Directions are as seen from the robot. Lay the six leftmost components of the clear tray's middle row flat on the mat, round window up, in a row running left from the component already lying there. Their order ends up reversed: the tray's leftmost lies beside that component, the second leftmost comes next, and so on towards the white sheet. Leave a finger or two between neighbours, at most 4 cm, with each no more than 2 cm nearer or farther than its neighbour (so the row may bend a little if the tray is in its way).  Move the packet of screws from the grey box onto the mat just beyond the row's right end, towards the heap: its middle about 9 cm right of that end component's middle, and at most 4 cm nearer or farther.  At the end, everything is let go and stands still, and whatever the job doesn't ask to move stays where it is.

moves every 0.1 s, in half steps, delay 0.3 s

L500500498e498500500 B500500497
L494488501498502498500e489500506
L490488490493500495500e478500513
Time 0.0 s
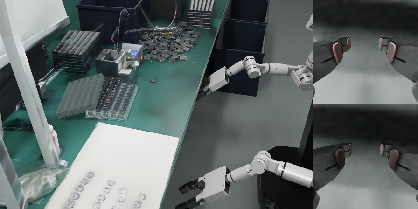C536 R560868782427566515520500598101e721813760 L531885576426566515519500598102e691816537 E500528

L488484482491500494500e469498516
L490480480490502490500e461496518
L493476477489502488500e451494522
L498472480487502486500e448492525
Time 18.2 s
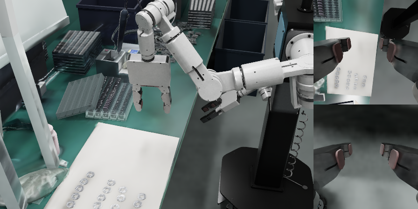C536 R579900771427567515520499598101e713772724 L495742574505597525598500482102e546693536 E500528

hold
hold
hold
hold
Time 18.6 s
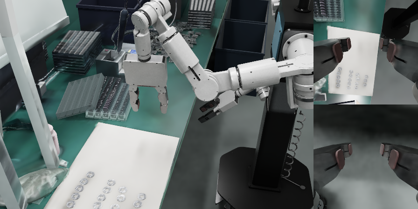C536 R577900771427567515520499598101e711772723 L494742574505597525598500482102e544693536 E500528

L498500500500498500500e500500500
L490506502498494500500e500502502
L483512505496488501500e499506506
L475516507495480503500e500510508
L465522509495474503500e500514508
L458528513495470503500e500514512
L452530514493466505500e499516515
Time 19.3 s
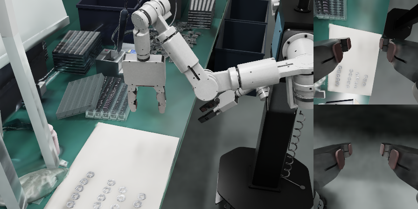C536 R577900771427567515520499598101e711772724 L490744574502597523600500491102e544694537 E500528

L446532517491464508500e501520516
L440534516492460510500e502522518
L434534519494458511500e502524520
L431532524497458515500e502526520
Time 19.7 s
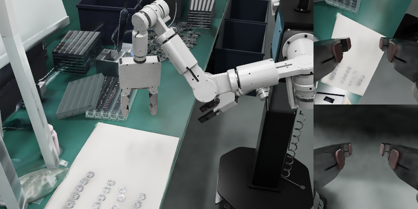C536 R577900771427567515520499598101e711772724 L477751577490598516597506522102e544698540 E500528

L432528526499458516500e504530520
L431526530502458518500e505528524
L430522536504458520500e505528524
L429518543506460521500e505526526
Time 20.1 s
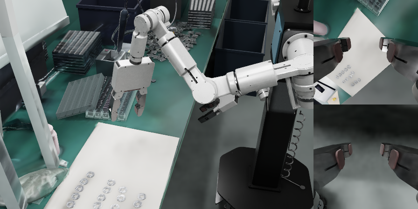C536 R577900771427567515520499598101e711772724 L464757581477597509585516549102e544703544 E500528

L432512548509462523500e507528525
L436506556511464524500e507528525
L441500561513468524500e509528525
L448496567517472523500e509528523
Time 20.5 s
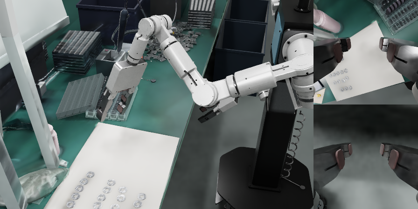C536 R577900771427567515520499598101e711772724 L448760590459591503561525575102e546709549 E500528

L454492574521474522500e510530520
L460488577521478522500e510528520
L469484582523482522500e512528520
L477484580524486520500e512528518
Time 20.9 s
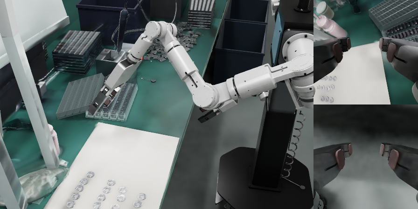C536 R577900771427567515520499598101e711772724 L435759604442581502536524590102e547715554 E500528

L483484581524488518500e512522518
L489482578521490514500e510518518
L494482573521492512500e510514518
L499482567518494511500e509516513
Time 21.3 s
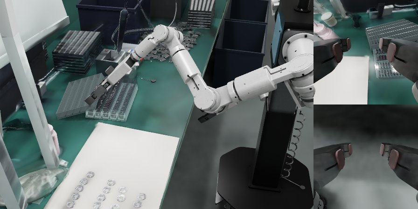C536 R577900771427567515520499598101e711772723 L428755623428569508520510597102e550721558 E500528

L503488556516496509500e508514511
L503486546514498507500e507512507
L503492534509500504500e505508505
L502494520507500503500e503504504
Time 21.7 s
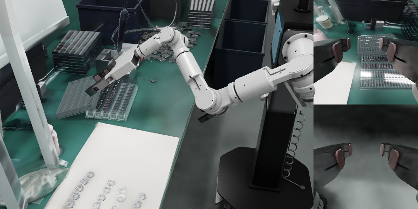C536 R577900771427567515520499598101e711772723 L427751636422562513516499599102e551724561 E500528

L501498506e500500502
hold
hold
hold
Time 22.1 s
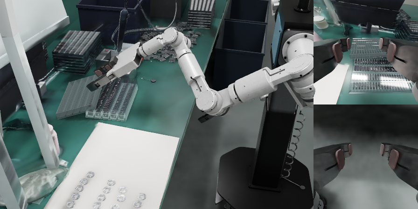C536 R577900771427567515520499598101e711772723 L428750641421559516516494599102e552726562 E500528

hold
L525524513500498498500e511516514
L575564538498492498500e533552532
L589570546500494500500e539560533
L548536527e523534512
L511510506
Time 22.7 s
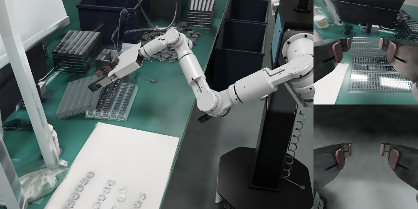C536 R577900771427567515520499598101e711772723 L434755643420559512512495599102e554729564 E500528

hold
hold
hold
L500504500
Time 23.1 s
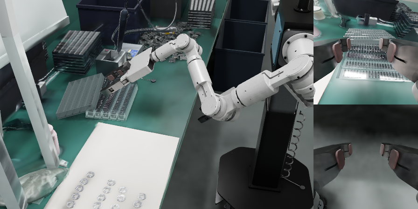C536 R577900771427567515520499598101e710772723 L441762648421560513513495599102e558736567 E500528

L498510500
L500512498
L500510498
L500510500
L500508500
L500508500
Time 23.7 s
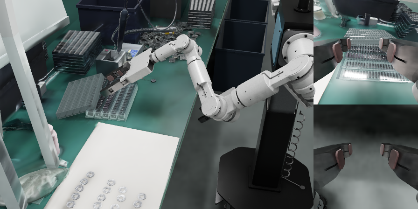C536 R577900771427567515520499598101e710772723 L441762647421559513513494599102e559736566 E500528

L500506500
L500506500
L500506498
L500506498
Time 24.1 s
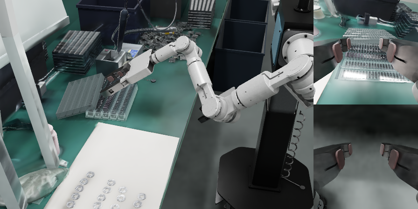C536 R577900771427567515520499598101e710772723 L441764648420559514513494599102e559737566 E500528

L500504500e507508507
L500504500e508508509
L500508500
L500506500
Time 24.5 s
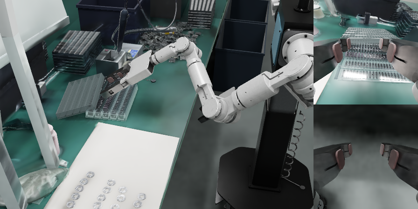C536 R577900771427567515520499598101e710772723 L440765647420559513512494599102e559738566 E500528

L500504500
L500504500
L500506500
L500506500
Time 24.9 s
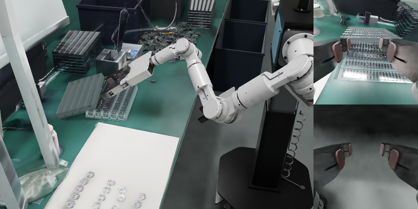C536 R577900771427567515520499598101e710772723 L441766647420559514513494599102e560739566 E500528

hold
hold
hold
hold
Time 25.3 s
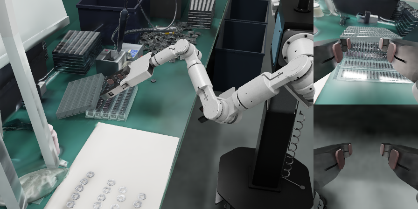C536 R577900771427567515520499598101e710772723 L441767647420559514513494599102e561740566 E500528

L500512502
L501522506501502504500
L501518504
L500518502
L501518504500502502500
L501518506501502504500e517524495
